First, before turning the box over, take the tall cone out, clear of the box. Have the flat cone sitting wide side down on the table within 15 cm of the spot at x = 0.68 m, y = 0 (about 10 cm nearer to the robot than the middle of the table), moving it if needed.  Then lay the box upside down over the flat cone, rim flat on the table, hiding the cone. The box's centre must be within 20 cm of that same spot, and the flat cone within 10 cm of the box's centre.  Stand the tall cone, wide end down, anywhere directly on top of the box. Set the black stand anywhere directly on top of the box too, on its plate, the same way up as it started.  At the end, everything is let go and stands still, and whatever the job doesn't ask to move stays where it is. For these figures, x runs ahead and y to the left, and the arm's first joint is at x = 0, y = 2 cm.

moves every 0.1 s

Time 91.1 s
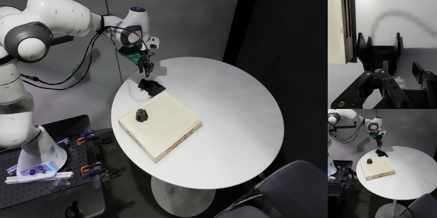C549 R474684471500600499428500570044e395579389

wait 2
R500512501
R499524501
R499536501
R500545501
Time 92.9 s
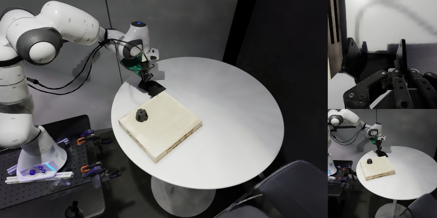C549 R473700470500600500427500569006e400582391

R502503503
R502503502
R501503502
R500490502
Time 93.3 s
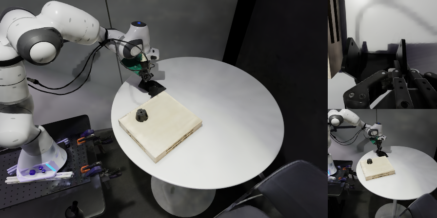C549 R474700471500600500428500569006e400582391

R500478501
R500463501
R498451499
R495448497
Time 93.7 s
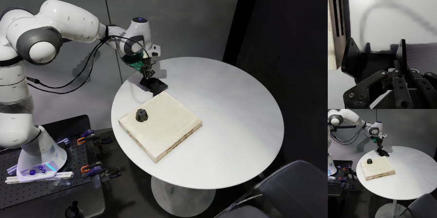C549 R476694472501600500428501570006e399582391

R491449496
R489462495
R488474495499498502494
R488484495499497503494
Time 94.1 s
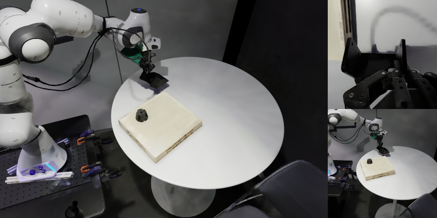C549 R476686472502600500429502570006e396580390

R488489496500497503494
R489489496500498503494
R489489496500498503494
R491489496
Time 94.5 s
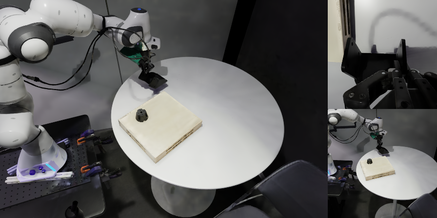C549 R475685472500600500428500570006e396579390

R494490496
R497493497
R499498497
R500502498
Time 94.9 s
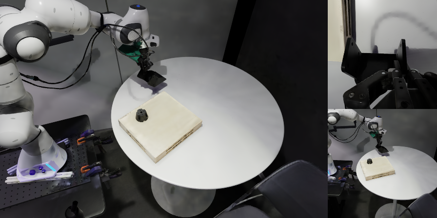C549 R474682471500600500427500569006e394579389

R500504498
R500504499
R500503500
R500502501
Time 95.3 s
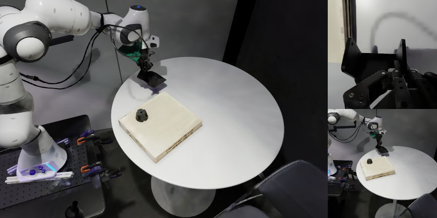C549 R473683470499600499428500569006e394578389

R500502502
R501501502
R501501502
R502501501
R502501501
R502501501
R502501501
R502501502
R501501501
hold
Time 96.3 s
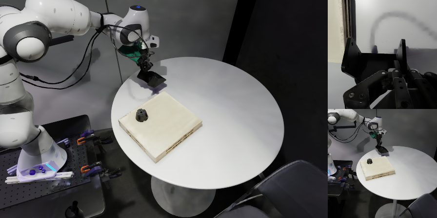C549 R473683471499600500428500569006e394578389

hold
hold
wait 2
R506498489500501500494
R511496477500503500494
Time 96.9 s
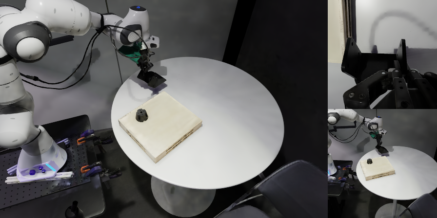C549 R474683470499600500428500569006e394578389

R516493464500504500494
R518491456500505500494
R518488452500505499494
R510488463500503499494
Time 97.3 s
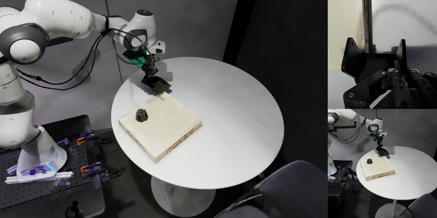C549 R480683460499600500432499573006e394578386

R508487464500503499494
R507488463500503499494
R510488457499503499494
R508489463
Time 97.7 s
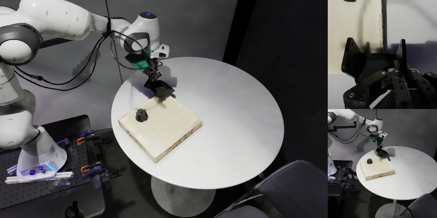C549 R485681450499600500435499576006e392576384

R509489462499503499494
R509490461500503500494
R510490457500504500494
R507490464
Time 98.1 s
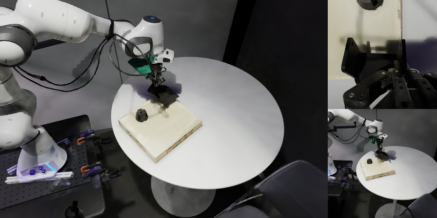C549 R491679437500600500439500579006e391576381

R508491462500503500494
R508491461499503500494
R510492457499504500494
R507492465499503501494
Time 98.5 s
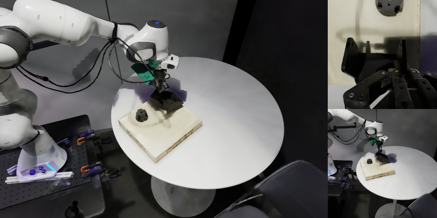C549 R496679426500600500443500582006e391575379

R507496464500503501494
R507499465500503501494
R508500465500503501494
R506501471
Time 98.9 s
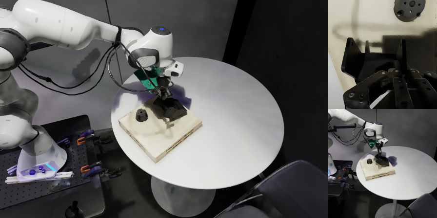C549 R500679415500600500446500584006e392575377

R504505479500502500494
R503510486
R503512490
R503512492
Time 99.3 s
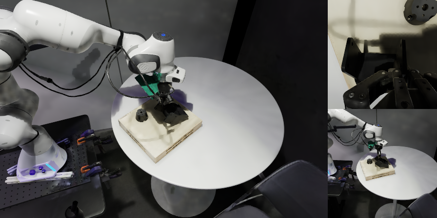C549 R501682410500600500448500586006e392575376

R503511493500500500494
R503507495
R502506497
R501507498
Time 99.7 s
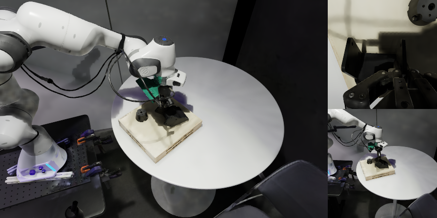C549 R501684409500600500449500586006e394576376

R501508499
R501509499
R501507499
R501505498
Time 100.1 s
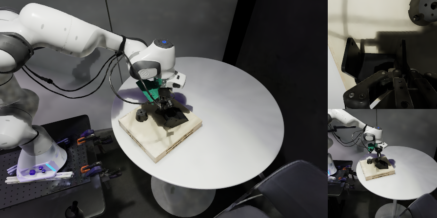C549 R501687409500600500449500586006e394576376

R501502498
R501501498
R501501498
R501501498
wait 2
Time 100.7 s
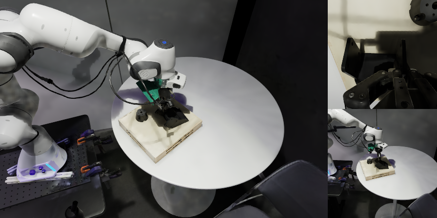C549 R502687409500600500449500586006e394576376

hold
hold
hold
hold
R500501500500500500529
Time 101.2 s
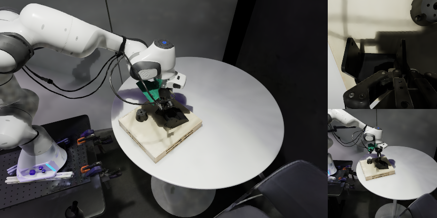C549 R502687408500600500448500586007e395576376

R500500500500500500529
R500500500500500500528
R500500501500500500519
R500499501500500500511
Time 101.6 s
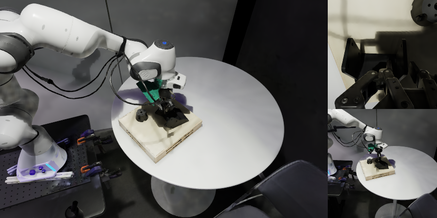C549 R502687408500600500448500586033e395576376

hold
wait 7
R500488500
R500477500
R497460499500500501513
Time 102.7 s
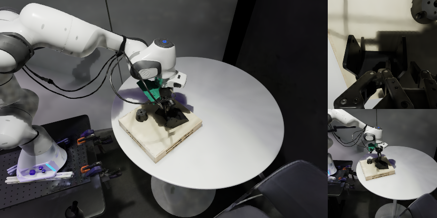C549 R503685409501600500448500586036e394576376

R491447498500500501513
R485443496500500502533
R480446496500500502524
R478456497501500503536
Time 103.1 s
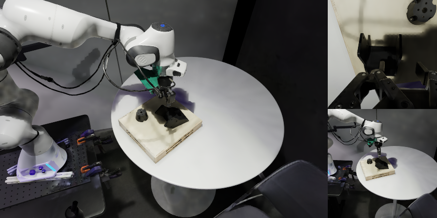C549 R502670408502600499448502586058e388574375

R479466498501500503530
R484479499501500503521
R488489500501500503514
R490496501502500503505
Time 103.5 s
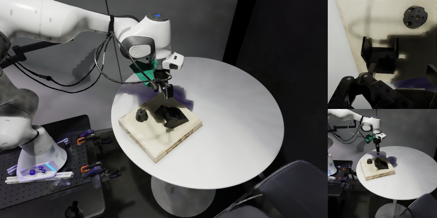C549 R499663407503600498449503586084e384572375

R492499502502500503500
R492499502502500503500
R492499502502499503500
R493499501501499503500
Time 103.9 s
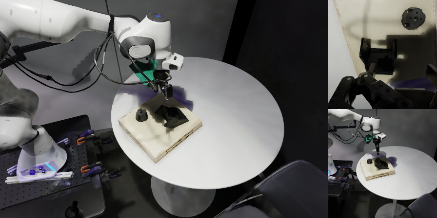C549 R498664407501600499448501586084e383572375

R495498501
R497497500
R499497500
R500498500
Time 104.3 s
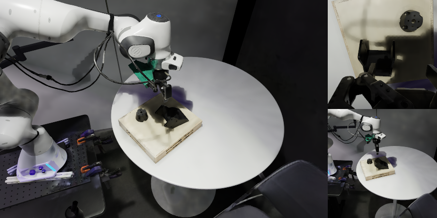C549 R497663407499600500448500585084e383572375

hold
hold
hold
hold
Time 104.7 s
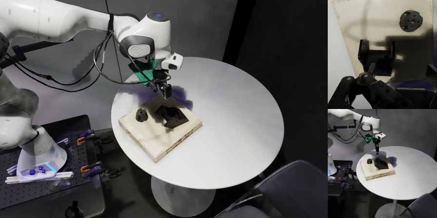C549 R497663407500600500448500585084e383572375

hold
hold
hold
hold
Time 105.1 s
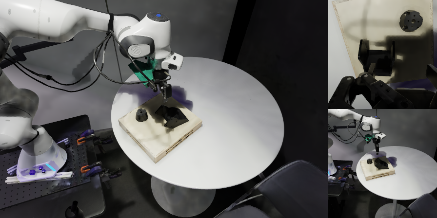C549 R497663407500600500448500585084e383572375

hold
hold
hold
hold
